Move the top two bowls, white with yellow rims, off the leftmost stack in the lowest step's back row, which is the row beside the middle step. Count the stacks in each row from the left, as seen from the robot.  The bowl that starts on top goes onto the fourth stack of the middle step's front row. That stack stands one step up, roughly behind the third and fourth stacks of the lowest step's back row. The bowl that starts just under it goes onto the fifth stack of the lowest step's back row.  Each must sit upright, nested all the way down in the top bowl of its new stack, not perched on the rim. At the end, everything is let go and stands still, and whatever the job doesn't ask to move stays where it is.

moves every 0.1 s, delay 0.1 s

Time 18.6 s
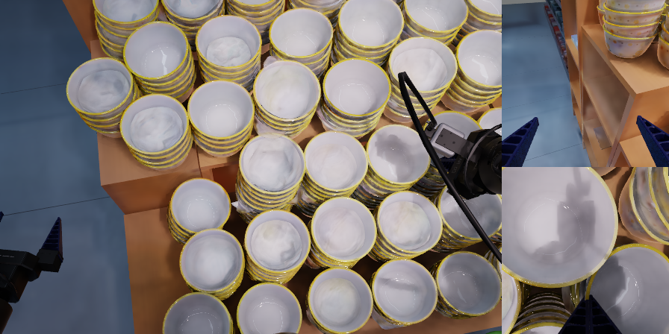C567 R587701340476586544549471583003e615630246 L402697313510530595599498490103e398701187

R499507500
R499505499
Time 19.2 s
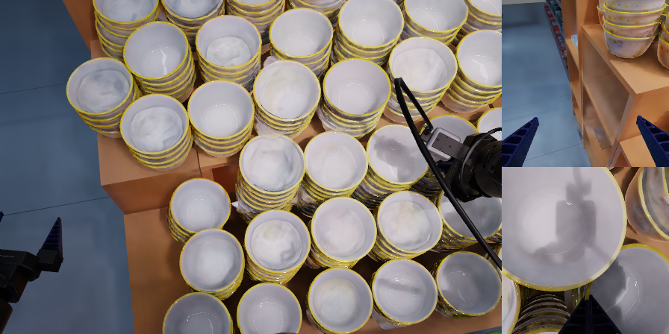C567 R587703340476586544548471583003e615630247 L402697313510530595599498490103e398701187

R500500500499501499518
R500500500499501499518
R499500500500500500513
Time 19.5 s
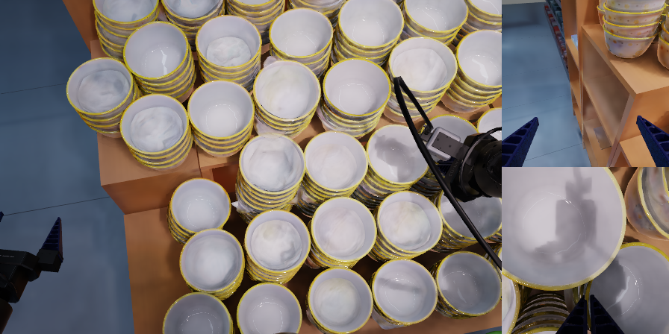C567 R587703340477587544549471583011e615630247 L402697313510530595599498490103e398701187

hold
hold
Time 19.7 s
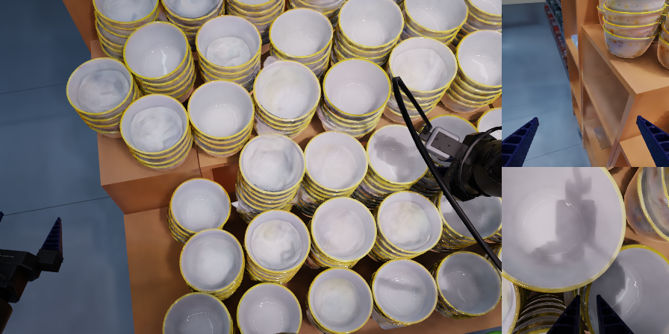C567 R587703340477587544549471583019e615630247 L402697313510530595599498490103e398701187

hold
hold
R503491495
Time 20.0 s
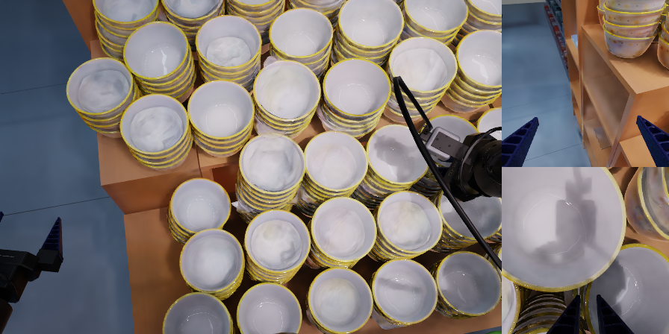C567 R587703340477587544549471582019e615630247 L402697313510530595599498490103e398701187

R505481490
R506470487501500500521
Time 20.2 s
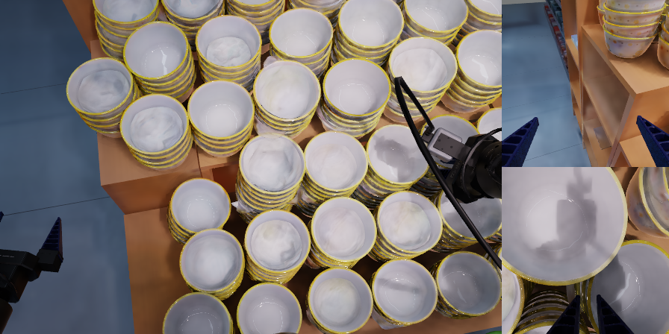C567 R588701338477587543549472583019e616630245 L402697313510530595599498490103e398701187

R505467485501499500521
R505462482501499500540
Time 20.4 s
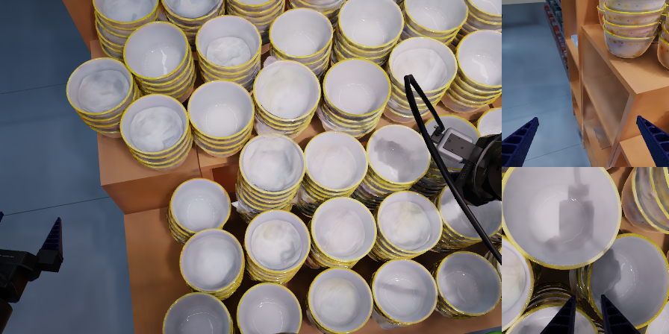C567 R589695335477587543549472583032e616630242 L402697313510530595599498490103e398701187

R504458479501500501540
R502466484501500501540
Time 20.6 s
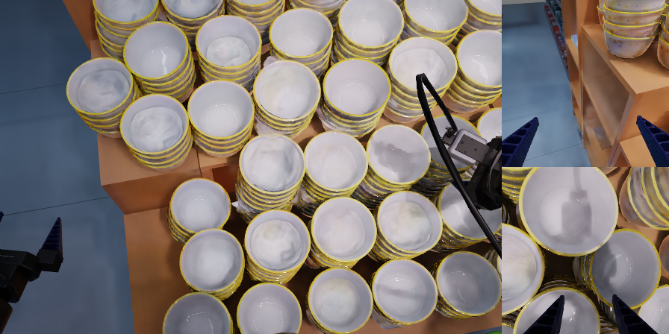C567 R590688331477587543548472583059e617631238 L402697313510530595599498490103e398701187

R502476489501500500534
R501488495501500500521
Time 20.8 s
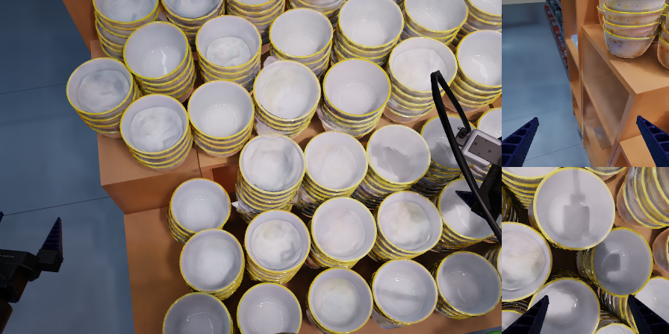C567 R591682328477587543548472583087e618631236 L402697313510530595599498490103e398701187

R500495499501500500509
hold
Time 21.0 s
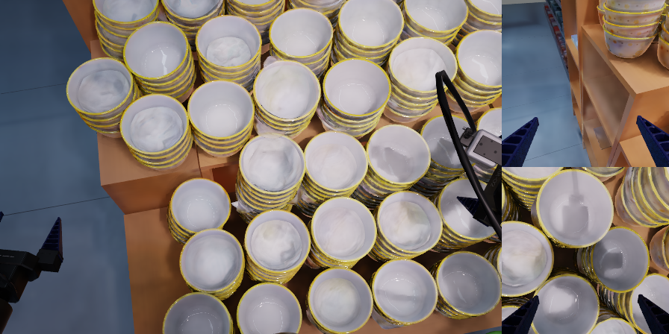C567 R591680327477587544548471583101e618631235 L402697313510530595599498490103e398701187

hold
hold
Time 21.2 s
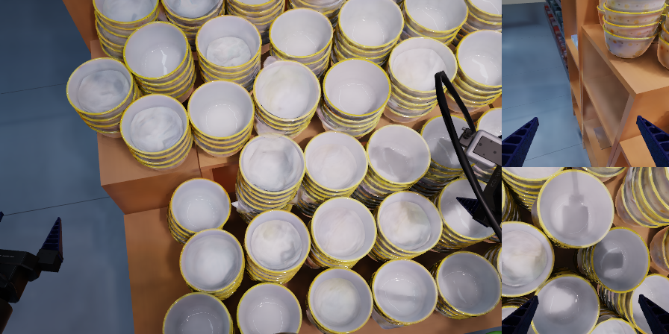C567 R591680327477587544548471583102e618631235 L402697313510530595599498490103e398701187

hold
hold
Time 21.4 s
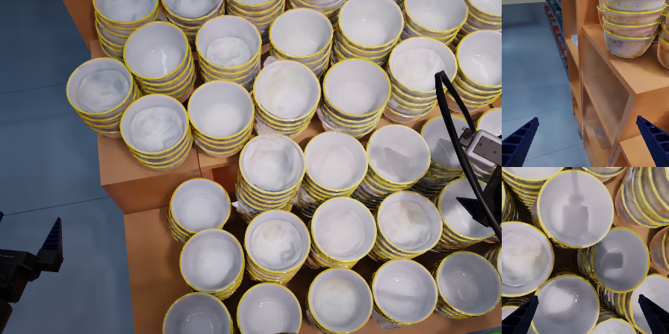C567 R591680327477587544548471583102e618631235 L402697313510530595599498490103e398701187

hold
hold
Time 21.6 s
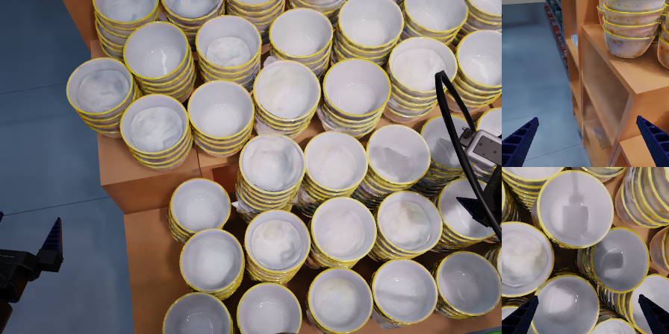C567 R591680327477587544548471583102e618631235 L402697313510530595599498490103e398701187

hold
hold
